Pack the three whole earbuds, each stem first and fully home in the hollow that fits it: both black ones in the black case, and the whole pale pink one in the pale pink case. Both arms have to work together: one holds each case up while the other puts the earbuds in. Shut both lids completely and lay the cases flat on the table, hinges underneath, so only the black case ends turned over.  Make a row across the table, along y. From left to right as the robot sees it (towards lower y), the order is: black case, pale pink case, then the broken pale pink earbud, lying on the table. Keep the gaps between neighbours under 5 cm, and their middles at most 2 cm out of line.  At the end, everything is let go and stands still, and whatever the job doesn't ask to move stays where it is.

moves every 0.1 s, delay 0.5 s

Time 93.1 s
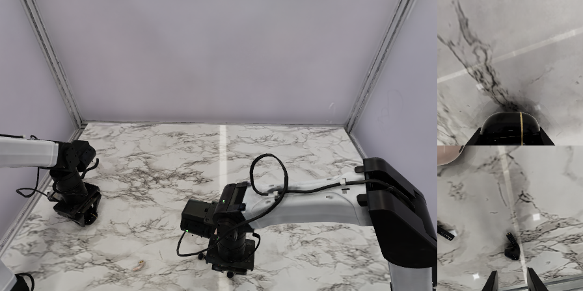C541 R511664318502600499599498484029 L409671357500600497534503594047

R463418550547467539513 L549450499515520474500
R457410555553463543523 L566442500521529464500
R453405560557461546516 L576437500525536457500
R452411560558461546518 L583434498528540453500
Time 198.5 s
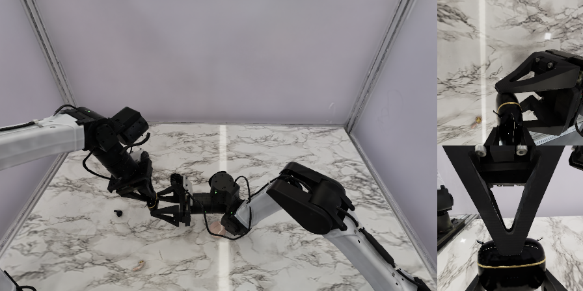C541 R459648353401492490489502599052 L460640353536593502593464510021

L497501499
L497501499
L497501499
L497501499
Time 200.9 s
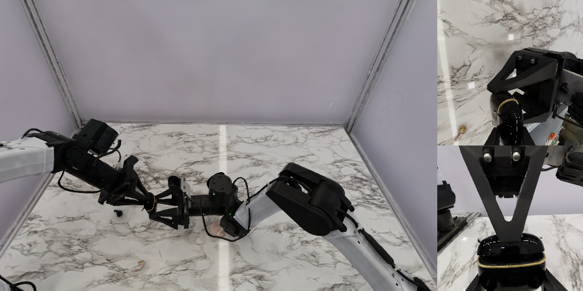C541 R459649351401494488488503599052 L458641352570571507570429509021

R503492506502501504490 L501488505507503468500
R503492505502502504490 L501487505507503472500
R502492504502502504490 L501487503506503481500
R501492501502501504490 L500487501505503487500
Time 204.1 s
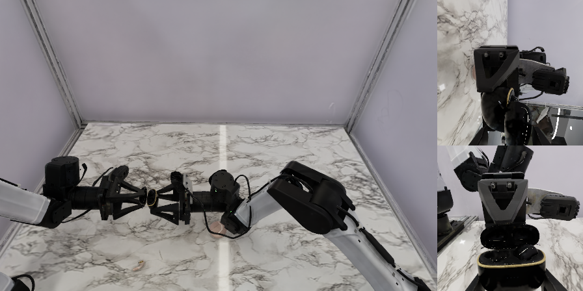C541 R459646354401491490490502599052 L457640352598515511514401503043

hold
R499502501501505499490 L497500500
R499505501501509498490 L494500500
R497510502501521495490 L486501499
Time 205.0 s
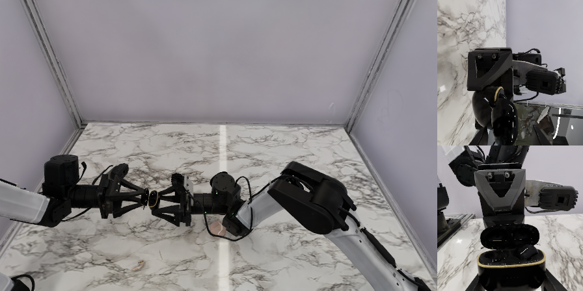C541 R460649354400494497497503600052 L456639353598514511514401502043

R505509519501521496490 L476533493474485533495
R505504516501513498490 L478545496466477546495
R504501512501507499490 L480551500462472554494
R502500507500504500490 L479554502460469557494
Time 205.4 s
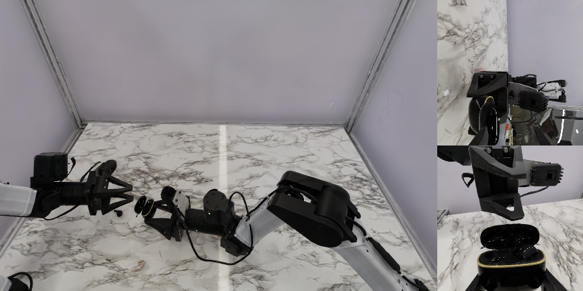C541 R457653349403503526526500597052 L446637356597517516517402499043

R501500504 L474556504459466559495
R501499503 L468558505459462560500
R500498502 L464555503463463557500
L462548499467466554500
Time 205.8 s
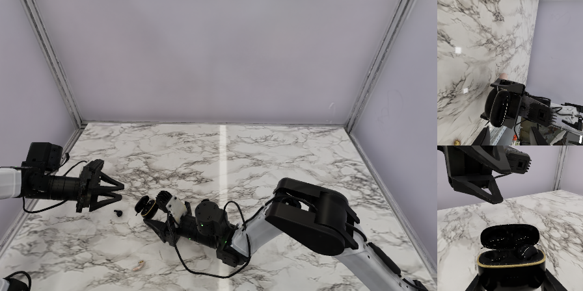C541 R457655353409506541541498591052 L442642357584550523546414520038

L463536494474472545500
L466526491480478536500
L471517487487484525500
L476512486490489517500
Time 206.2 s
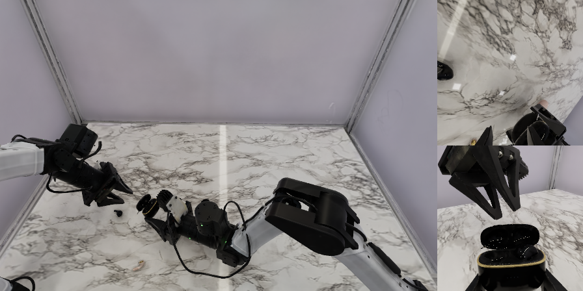C541 R458655353410507543543497590052 L441653362542589516571457556034

L481509487493493512500
L486508490494496509500
L488508491495497508500
L489508492495498508500
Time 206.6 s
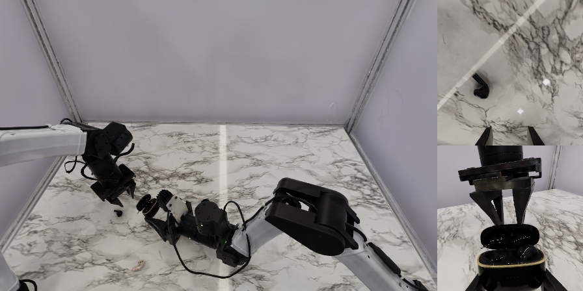C541 R458655353410507543543497590052 L437660364510599504566491575034

L491507492496498507500
L494505494497499504500
L497502497
hold
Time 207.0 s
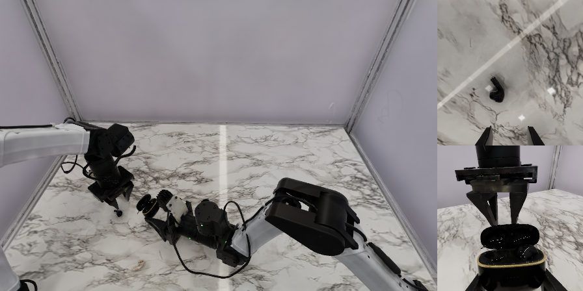C541 R458655353410507543543497590052 L434660363505600502563496578034

hold
hold
hold
L500503500
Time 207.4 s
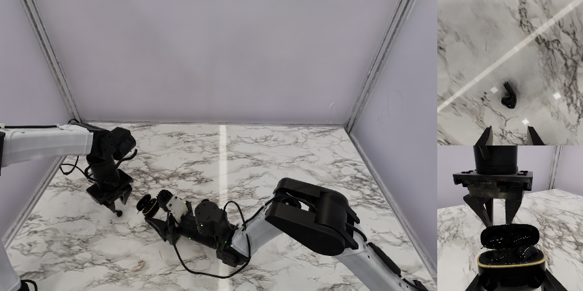C541 R458655353410507543543497590052 L432662361500600498562502579034

L499506500500499500500
L499511500
L499515501
L499522501500498500500
L499525502
L499524502
L500521503
L500515504
L500511504
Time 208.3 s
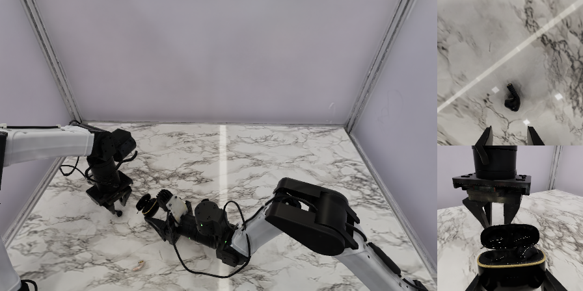C541 R458655354410506543543497590052 L432664360499600496561504579034

L500508503
L500506502
L499506501501499499495
L499505500500499500495
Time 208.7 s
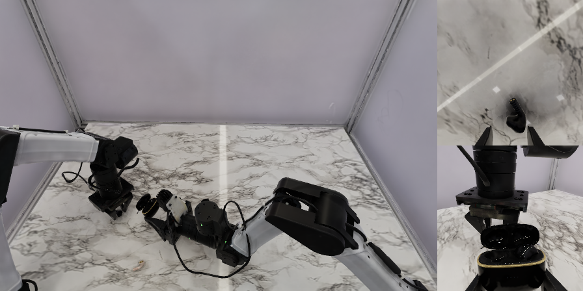C541 R458655354410506543543497590052 L432670360498600496561504579034

L499505500500499500495
L500503501500499500495
L499501501500499499495
L499500500500500500495
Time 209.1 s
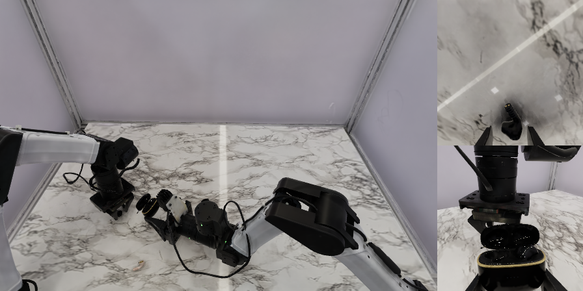C541 R458655354410506543543497590052 L432671361499600497561503580032

L500500499500500500495
L500500498500500500495
L500500498499500500495
L499500498499500500495
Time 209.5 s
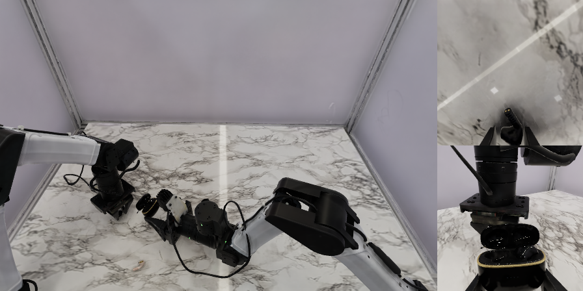C541 R458655354410506543543497590052 L432672361499600497560503580025

L499500498499500500495
L499500498499500500495
L500500497499500500495
L500500497499500500495
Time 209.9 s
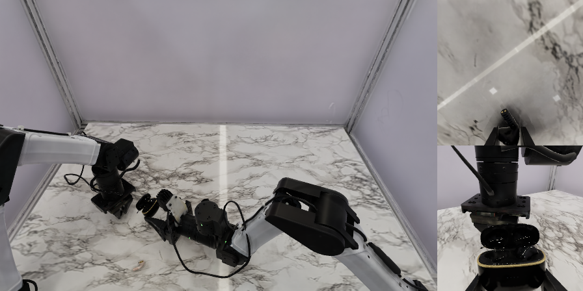C541 R458655354410506543543497590052 L432672362500600498560502580020

L500500497499500500509
L499500498
L499500498
L499500498
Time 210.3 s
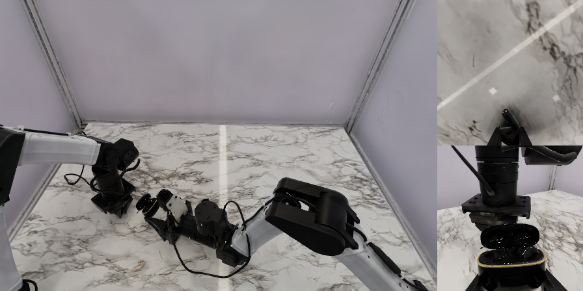C541 R458655354410506543543497590052 L432672362500600498560501580017

L500500497
L500500497
L500500498
L499500498
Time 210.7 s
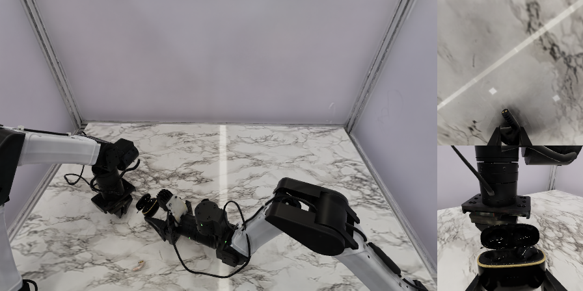C541 R458655354410506543543498590052 L432672361500600498560502580017

L499500498
L500500498
L500500498
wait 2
L500497498
L500494498
L501483498497499496500
L504472499496498490500
L511450503493495477500
L518429510492492466500
L526406512489489452500
L531394505484488443500
L535405496482491444500
L538418490482493447500
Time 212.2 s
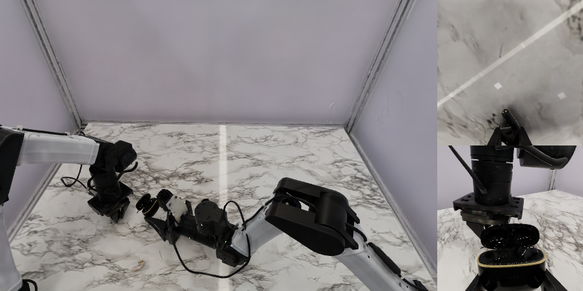C541 R458655354410506543543498590052 L431670356503599488557508582017

L548442486483497455500
L554458487484499460500
L557474491490501471500
L559486493495503478500
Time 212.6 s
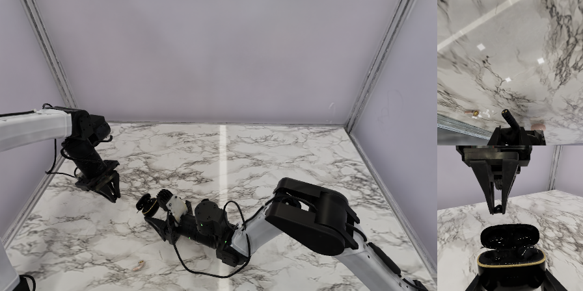C541 R458655354410506543543498590052 L434645361547586480543497590017

L550496495498503485500
L540503501500502489500
L526505509503499491500
L518505512504498493500
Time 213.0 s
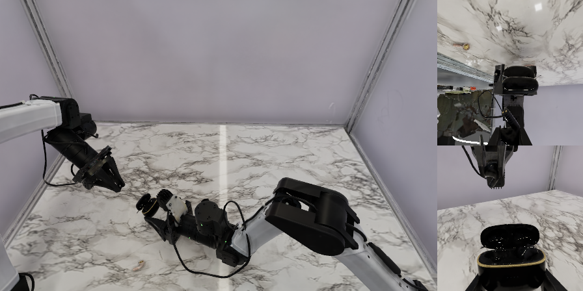C541 R458655354410506543543498590052 L446634355574560469538502593017

L513502512505499493500
L511498511505499494500
L511495511505500494500
L510495510505500494500
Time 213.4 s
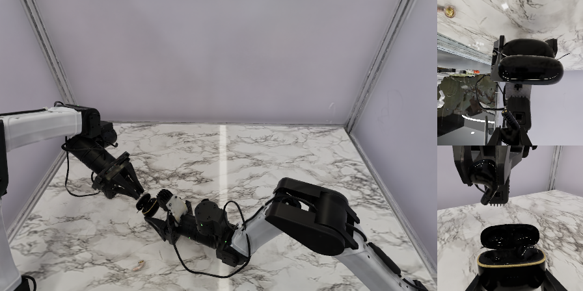C541 R458655354410506543543498590052 L457635351576552462542504591017

L510495509505500494500
L510495509505500494500
L509495508504500495500
L507496507503500496500
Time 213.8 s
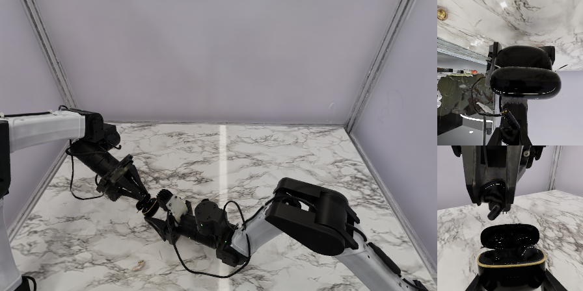C541 R458655354410506543543498590052 L458637351577552463541504591017

L504496505502500497500
L502496505
L501496503
L500498502
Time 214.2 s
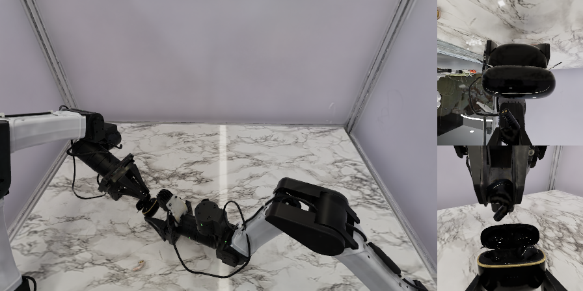C541 R458655354410506543543498590052 L459636352579550464541501591017

hold
hold
hold
L499502499
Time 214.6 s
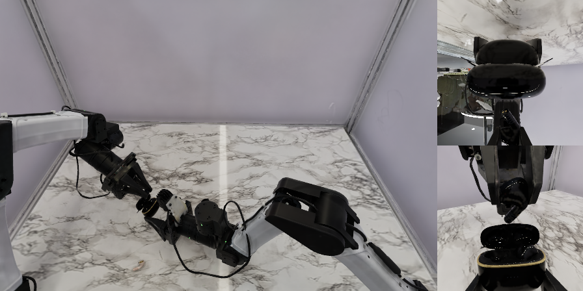C541 R458655354410506543543498590052 L460636354580549465541499591017

L499504499
L498508498
L498512497
L498512497
L498514496
L498515496
L498516495
L498515495
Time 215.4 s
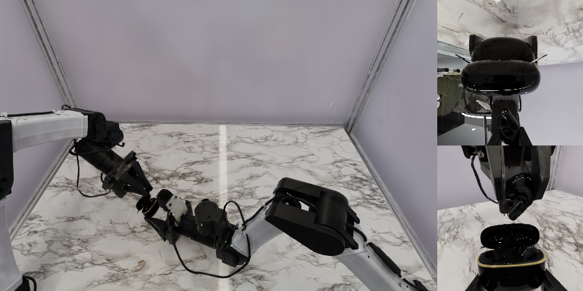C541 R458655354410506543543498590052 L461636354580549465541498591017

L498514495
L499513496
L499512496
L499511496
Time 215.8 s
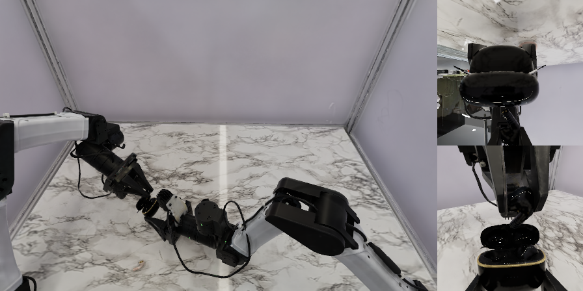C541 R458655354410506543543498590052 L460638354580549466541497591017

L499509495
L498508495
L498507494
L498507494
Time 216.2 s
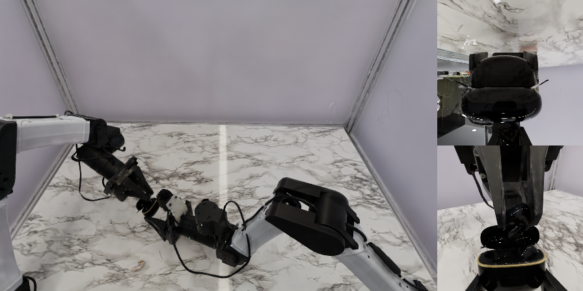C541 R458655354410506543543498590052 L460640354580549466541497591017

L499506495
L499503498
hold
hold
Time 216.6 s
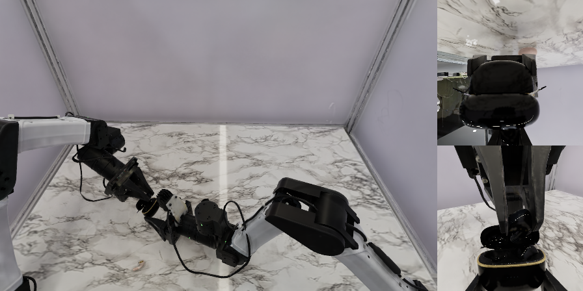C541 R458655354410506543543498590052 L460641354580549466541497591017

hold
hold
L499501500
L498501501
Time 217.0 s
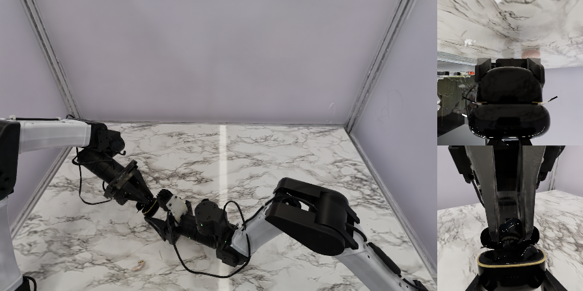C541 R458655354410506543543498590052 L460643353580548465541498591017

L497502502
L495502503
L493501504
L492499505
L491498505
L490497506
L489496508
L489496508
L489496507
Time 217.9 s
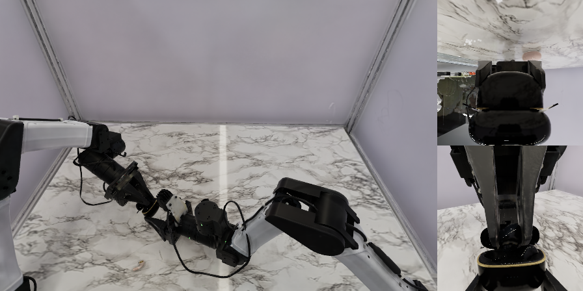C541 R458655354410506543543498590052 L460644352580548464542499591017

L490496507
L490497507
L492498506
L493497506502500502500
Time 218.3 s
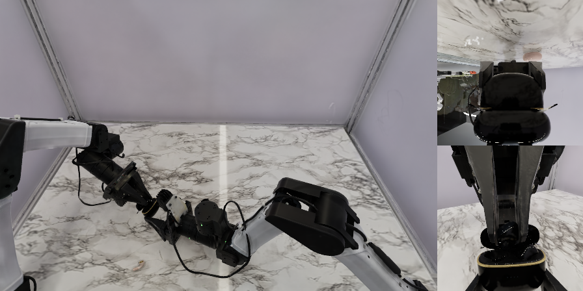C541 R458655354410507543543498590052 L459644353580547463542499591017

L493497506502500502500
L494497506502499502500
L494498506502499502500
R500502499 L494500505502499502500
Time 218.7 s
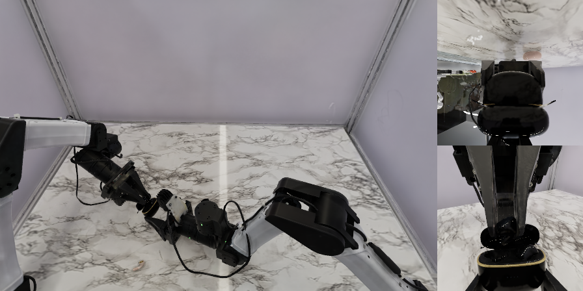C541 R458655354410506543543498590052 L458644353581547463542499591017

R500502499 L495500505502499502500
R499503497 L498500504
R500503497 L498500503
R500503497 L498500503
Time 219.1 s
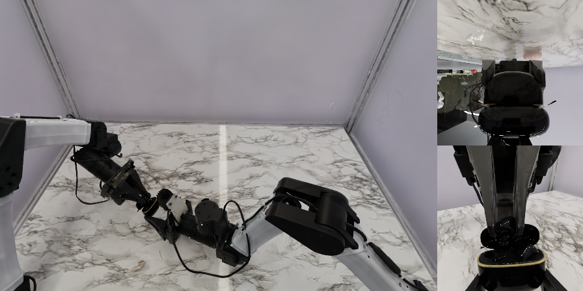C541 R458654354410506543543498590052 L457643353580547463542500591017

R500503498 L498500503
R500503498 L498500503
R500503499 L498500503
R501503499 L499500503
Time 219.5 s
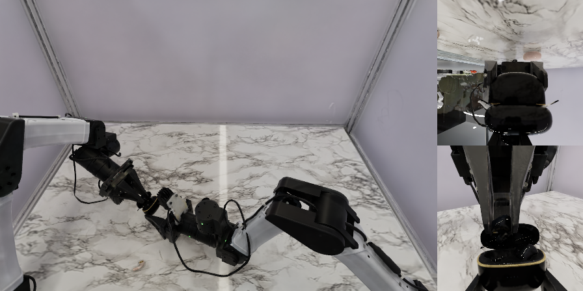C541 R458654355410505544544498590052 L456643354580548463542500591017

R501503499 L499500503
R500503499 L499500503
R501503499 L499499502
R501503499 L499499502
R501503499 L499499502
R501503499 L499499502
R501503500 L499499502
R501503499 L499499502
R501503499 L499499502
R500503499 L499499502
R500503499 L499499502
R501502499
R500503499 L500499501
R501503499 L501499501
R501502499 L504498499
R501502499 L506497498
R500502499 L509496497
R500502498 L511497495
R500502498 L514498495
R500502497 L516498494
R499502496 L516498493500502498500
R498501496 L516497493500502497500
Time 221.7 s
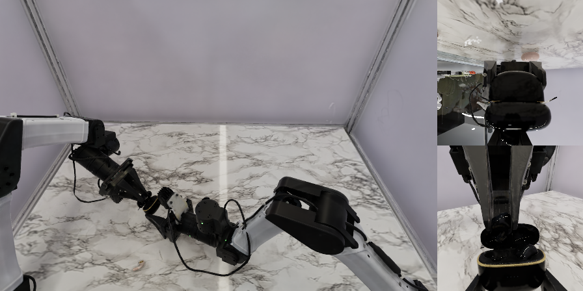C541 R458654355410506544544498590052 L456642355580549465541500591017

R498500496 L517496494500503496500
R498500496 L516496494499503495500
R498500496 L515497494500503495500
R498500496 L514497495500503495500
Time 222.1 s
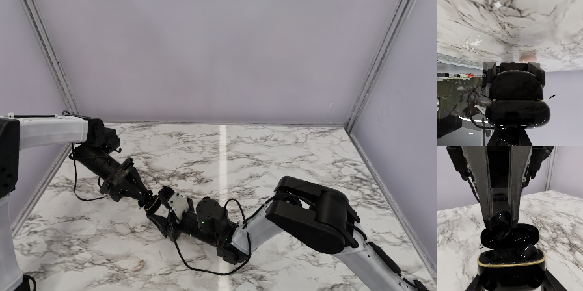C541 R459655356411506545545498589052 L457643355579552466540500592017

R498500496 L514498495500503495500
R498500496 L513498496500503495500
R498500496 L511499496499503495500
R498500496 L511500497499503495500
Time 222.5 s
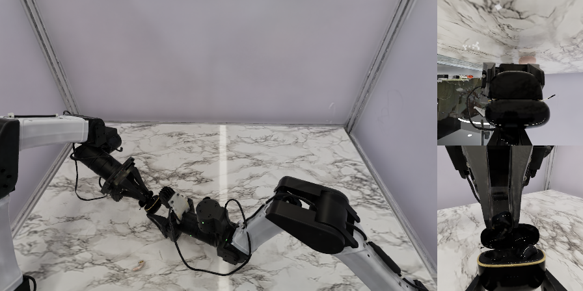C541 R459655356411506545545498589052 L457643356578552466539501592017

R498500497 L511500497499503495500
R498500497 L511500497499503495500
R498500497 L511500497499503495500
R498500497 L511500497499503495500
R498500497 L511500497499503495500
R498500497 L510500497500502495500
R498499498 L507499497500501496500
R499499499 L505498498
L503498498
L503499498
R502499506 L500500495
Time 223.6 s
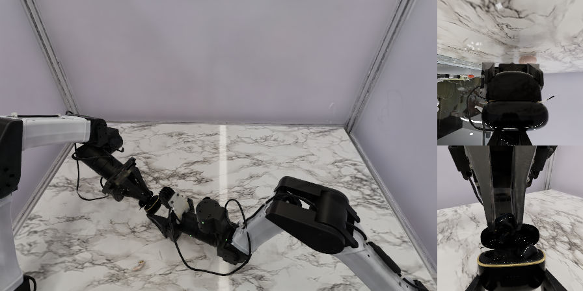C541 R459655355411506544544498590052 L458643356579551465541500591017

R508499519501506500490 L499500492495500502500
R510499524501508500490 L498500490494500502500
R510499523501508500490 L498500490494500502500
R508499519500507500490 L498500491494500502500
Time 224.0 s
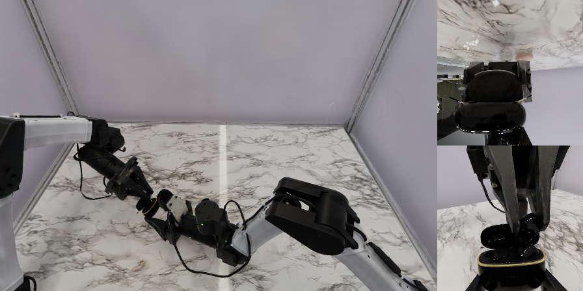C541 R456655350408507538538498592052 L460643358581549467541494591017

R505499511500505500490 L499500492495500502500
R501499503 L499499495497500501500
L500500497
R499499498
